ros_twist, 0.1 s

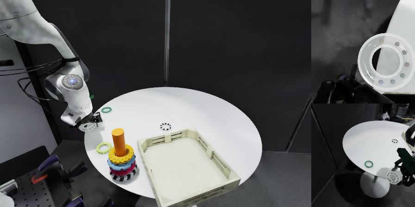R 396 250 8, 15 40 -91, 93 -36 -1, 88. Camera 185 -484 536, 60 63 -49, 72 -69 0

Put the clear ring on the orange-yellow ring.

twist: {linear: {x: 0.002, y: -0.004, z: -0.003}, angular: {x: 0.00, y: 0.00, z: 0.00}}
gripper: {position: 0.088}
